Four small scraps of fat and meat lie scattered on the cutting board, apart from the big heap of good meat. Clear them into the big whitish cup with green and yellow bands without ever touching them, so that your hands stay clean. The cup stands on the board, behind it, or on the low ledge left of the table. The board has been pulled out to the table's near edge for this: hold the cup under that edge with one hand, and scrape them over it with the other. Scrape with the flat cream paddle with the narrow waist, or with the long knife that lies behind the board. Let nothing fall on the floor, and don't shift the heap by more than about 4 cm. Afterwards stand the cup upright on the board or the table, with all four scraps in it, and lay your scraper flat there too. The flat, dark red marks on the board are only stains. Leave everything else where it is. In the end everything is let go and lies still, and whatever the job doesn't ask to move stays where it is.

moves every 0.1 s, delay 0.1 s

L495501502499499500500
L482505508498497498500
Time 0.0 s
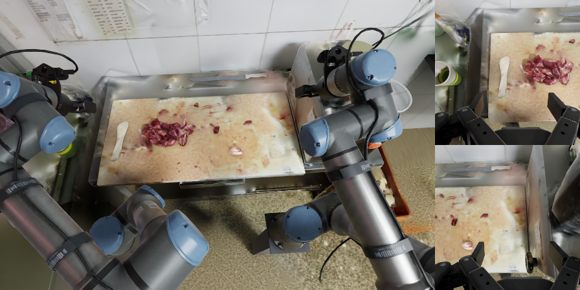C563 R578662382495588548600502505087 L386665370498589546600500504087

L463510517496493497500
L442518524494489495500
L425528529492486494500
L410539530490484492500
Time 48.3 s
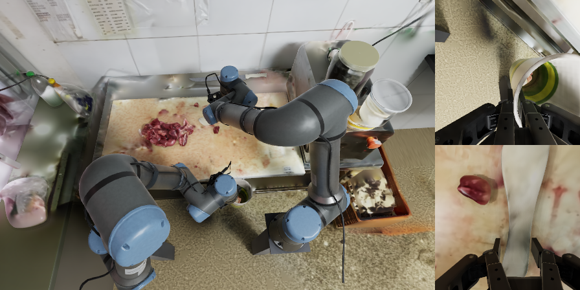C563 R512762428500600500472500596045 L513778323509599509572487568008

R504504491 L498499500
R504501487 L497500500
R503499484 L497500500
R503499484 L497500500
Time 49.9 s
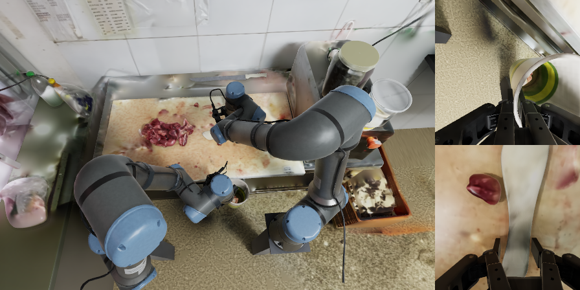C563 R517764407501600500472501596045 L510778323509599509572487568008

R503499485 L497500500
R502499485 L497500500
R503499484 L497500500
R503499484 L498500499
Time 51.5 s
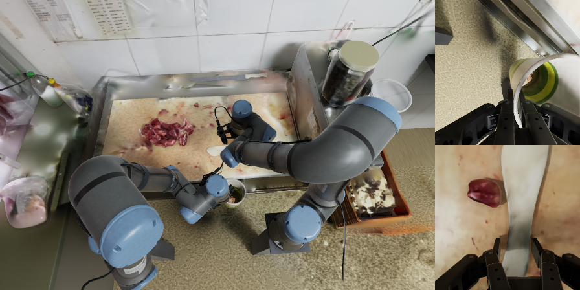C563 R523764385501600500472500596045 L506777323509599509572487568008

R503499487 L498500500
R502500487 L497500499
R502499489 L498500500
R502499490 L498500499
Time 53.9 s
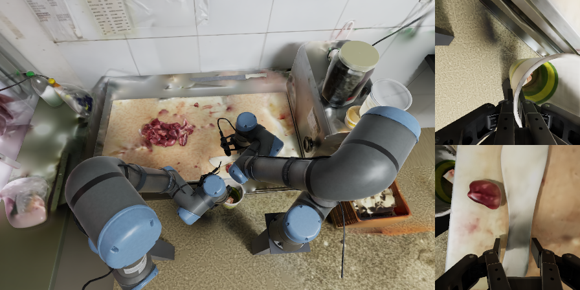C563 R526764371501600500472500596045 L504777322509599509572487568008

R500499498
hold
hold
hold
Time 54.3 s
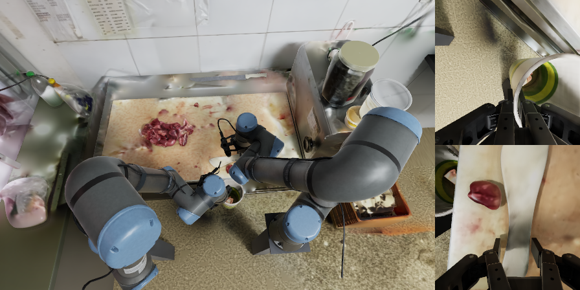C563 R526763371500600500472500596045 L503777322509599509572487568008

hold
R501500493
R503500488
R504500483
R503500484
R503500484
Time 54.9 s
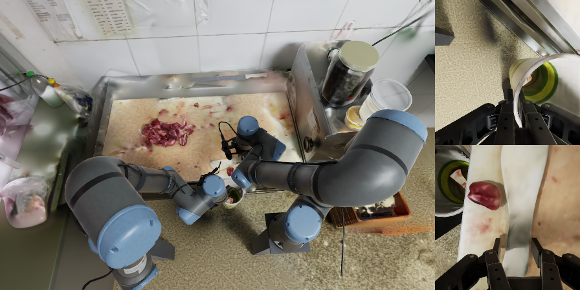C563 R527763366501600500472500596045 L503777322509599509572487568008

R503500486
R503500486
R503500486
R503500486
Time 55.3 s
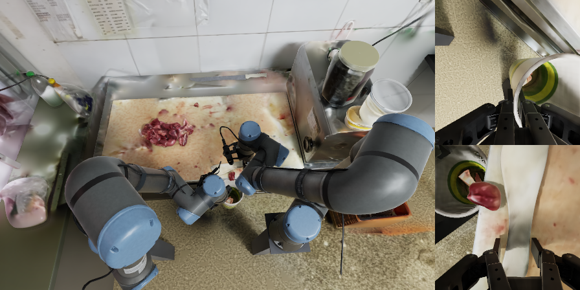C563 R529764361500600500472500596045 L503777322509599509572487568008

R503500487
R502500488
R502500489
R502500491
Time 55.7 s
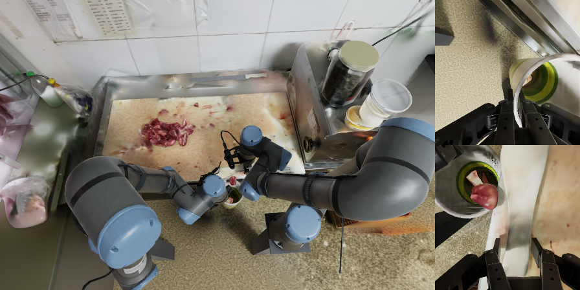C563 R530763356500600500472500596045 L503777322509599509572487568008

R502500492
R501500495
R501494497
R500488499
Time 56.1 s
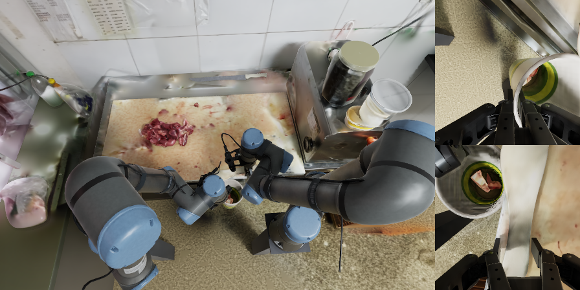C563 R530763354501600500472500596045 L503777322509599509572487568008

R500483500
R499483500
R499488500
R499493500
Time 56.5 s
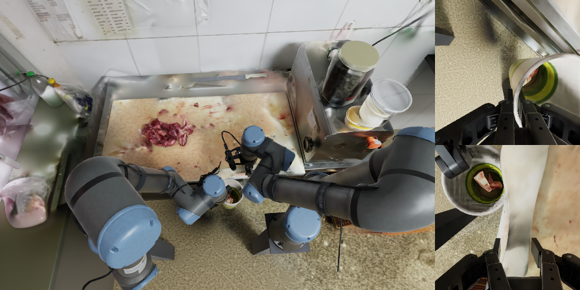C563 R530758354501600500472500596045 L503777322509599509572487568008

hold
hold
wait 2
R498499503
R493496508
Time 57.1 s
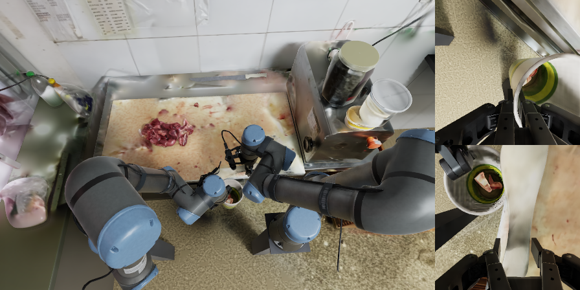C563 R530757354500600500472500596045 L503777322509599509572487568008

R485491517500499500490
R476486526500498500490
R469482536500497500490
R464480545
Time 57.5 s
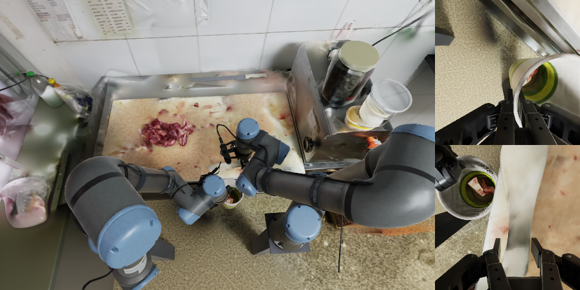C563 R522753362500600500470500595045 L503777322509599509572487568008

R460480554500497500490
R457481561500497500490
R456482568500496500490
R457484573499496500490
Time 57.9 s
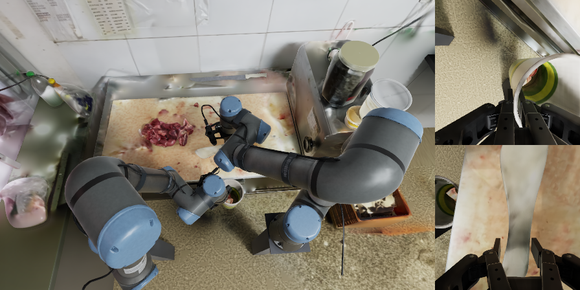C563 R509746380500600500466500594045 L503777322509599509572487568008

R459488579499496500490
R462493582500496500490
R466498584500496499490
R472503584500495499490
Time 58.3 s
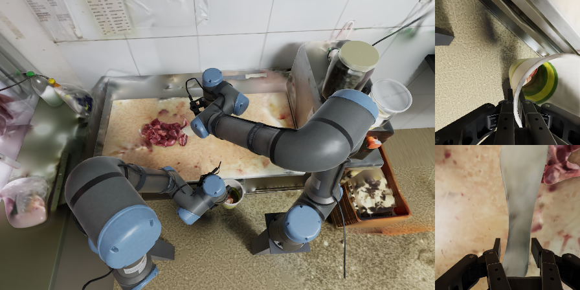C563 R493741408500600500462500592045 L503777322509599509572487568008

R477507583500495499490
R483511579500496500490
R488514575500497500490
R494517569499497500490
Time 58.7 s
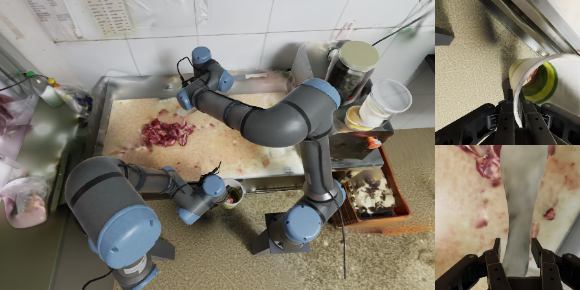C563 R484743437500600500457500590045 L503777322509599509572487568008

R498519562499497500490
R501519554500497500490
R503517546500497500490
R504515537
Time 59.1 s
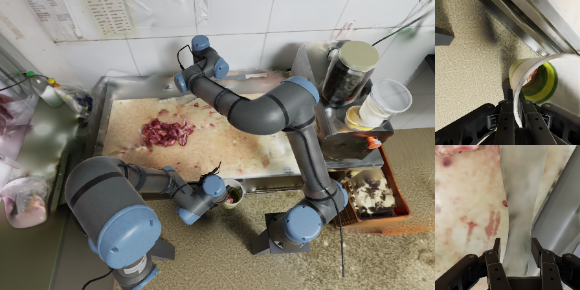C563 R482749459500600500453500588045 L503777322509599509572487568008

R504512527
R503509516
R503505507
R502503502
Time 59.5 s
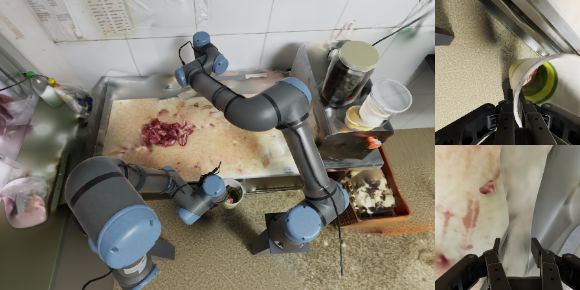C563 R483753468500600500452500588045 L503777322509599509572487568008

R502502500
R501501500
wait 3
R501506501
R501512501
R501517501
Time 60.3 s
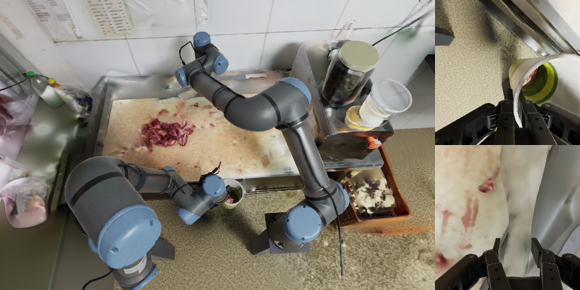C563 R483754468500600500452500588045 L503777322509599509572487568008

R500518500
R500517501
R500517501
R501513501
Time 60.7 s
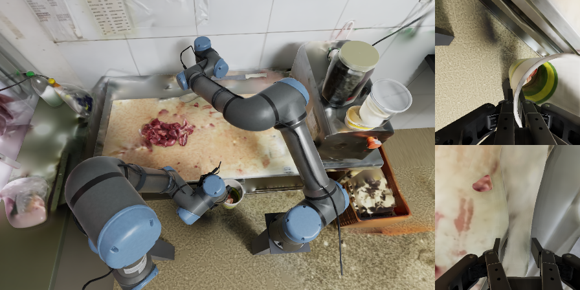C563 R483761469500600500452500588045 L503777322509599509572487568008

R502510498
R502506497500501500490
R505504492
R506499489
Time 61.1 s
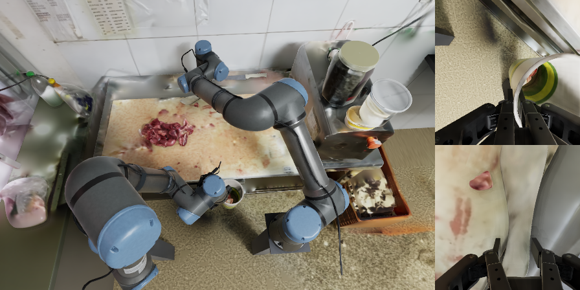C563 R484764468500600499453501588045 L503777322509599509572487568008

R508498485500501500490
R507498485
R507498485500502500490
R507498485
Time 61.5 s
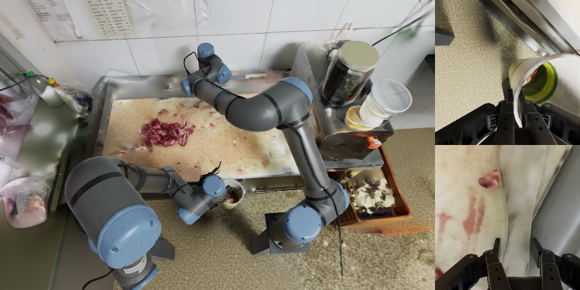C563 R487764463500600499454501589045 L503777322509599509572487568008

R507498485
R506498487
R506498486501501500490
R506498486
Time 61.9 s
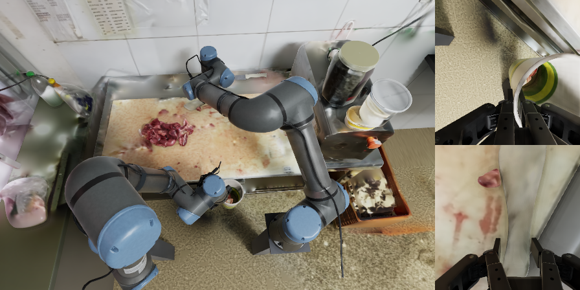C563 R490764458500600499455501589045 L503777322509599509572487568008

R507498485
R506498486500501500490
R507498485
R507498485
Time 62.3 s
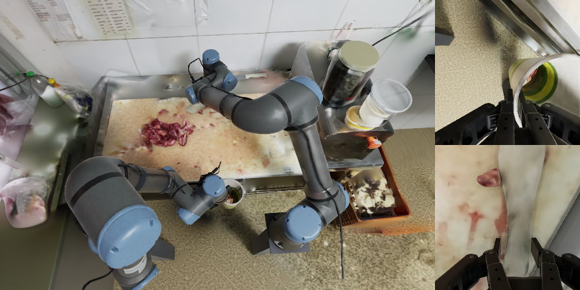C563 R493764453501600500456501590045 L503777322509599509572487568008

R507498485500501500490
R505498487
R505498487
R506498486501501501490
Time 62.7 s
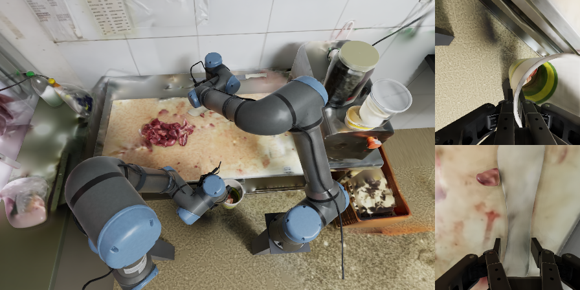C563 R496764449501600499457501590045 L503777322509599509572487568008

R507498485
R507498485500502500490
R506497485
R507497485
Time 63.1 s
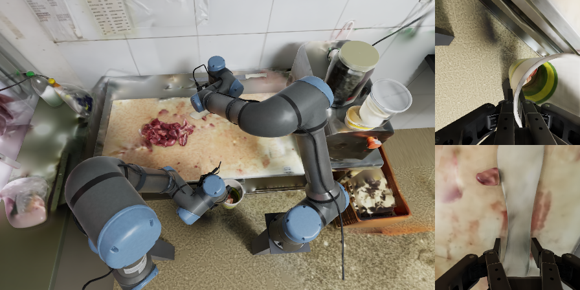C563 R499764443500600499458501591045 L503777322509599509572487568008

R507498485
R506498488501501501490
R506498488
R506497487
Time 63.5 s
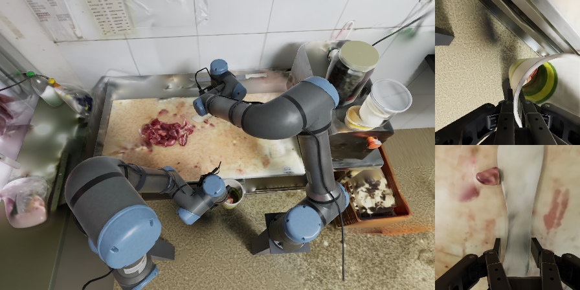C563 R502764438500600499459501591045 L503777322509599509572487568008

R507498485500501500490
R506498485
R506498485
R507497486501501500490
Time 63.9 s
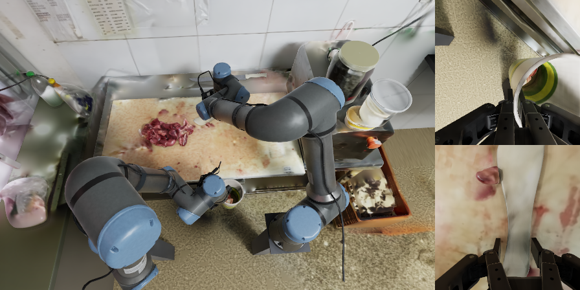C563 R505764433500600499460501592045 L503777322509599509572487568008

R507498486
R506498488
R505498487500501500490
R505498486500502500490
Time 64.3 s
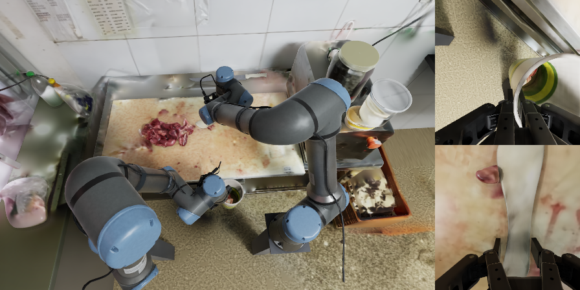C563 R507764429500600500461500592045 L503777322509599509572487568008

R505498484
R505498485500502501490
R505498485
R505498485501502500490
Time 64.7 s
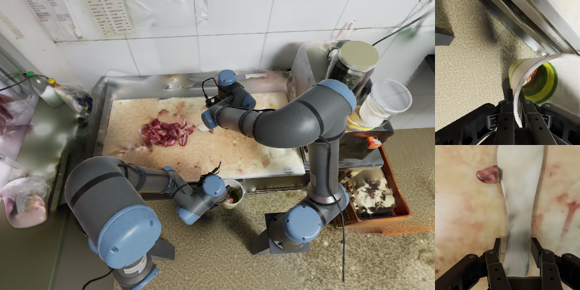C563 R510764423500600499463501593045 L503777322509599509572487568008

R505498487
R504498487501502500490
R505498487
R505498485
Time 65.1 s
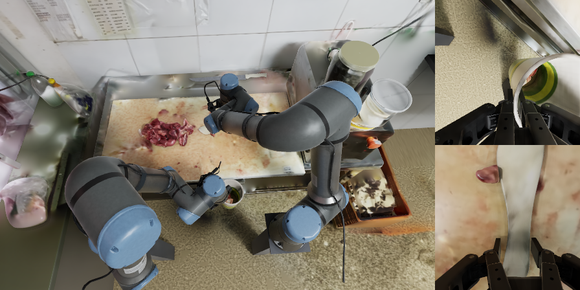C563 R512764418501600500465500594045 L503777322509599509572487568008

R505498485500501500490
R505498485
R505498484500502500490
R504498487
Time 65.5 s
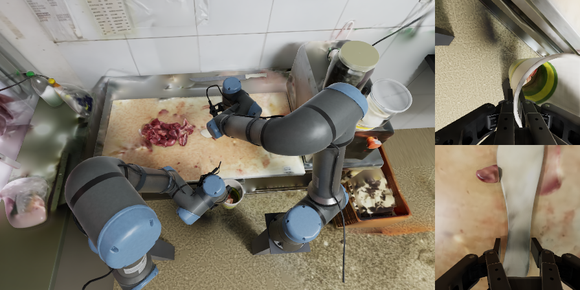C563 R514764413501600499467501594045 L503777322509599509572487568008

R504499487501502500490
R504499487
R505499485500502500490
R505498485
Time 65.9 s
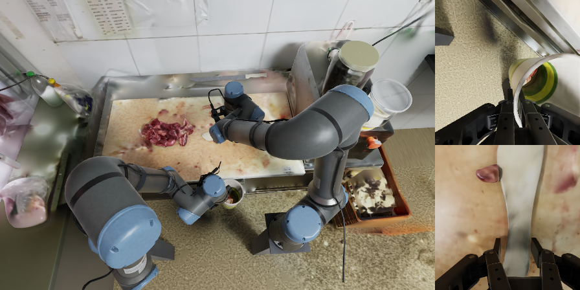C563 R516764408501600500468500595045 L503777322509599509572487568008

R506498485500502501490
R506499484
R504499488
R504498488500501500490
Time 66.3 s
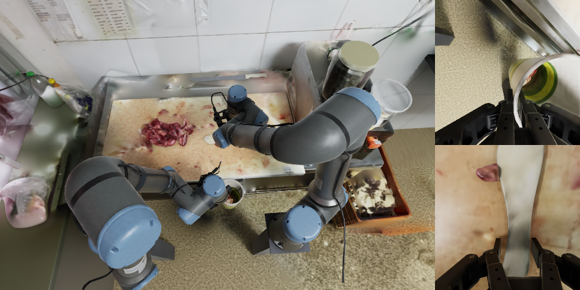C563 R519764402500600499470501595045 L503777322509599509572487568008

R504498487500502500490
R506498484
R505499484501502500490
R506499485
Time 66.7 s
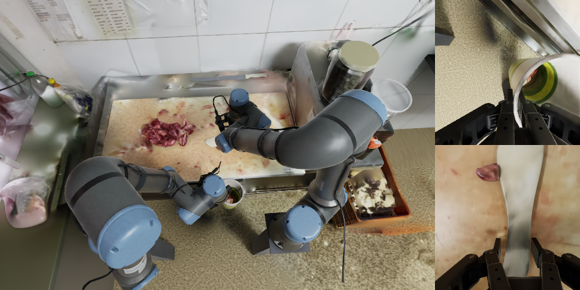C563 R521764398500600499472501596045 L503777322509599509572487568008

R505499485501502500490
R505499488
R503498487500502500490
R503499486
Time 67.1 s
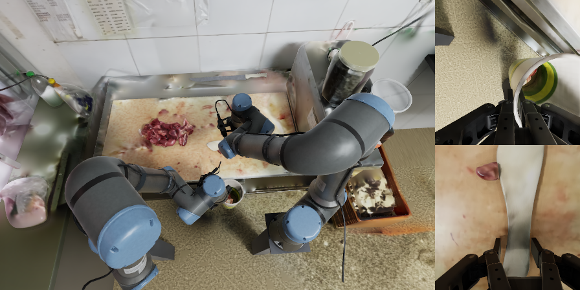C563 R523764393501600500474500597045 L503777322509599509572487568008

R503499483500502500490
R504499484500502501490
R503498484500503501490
R503499486
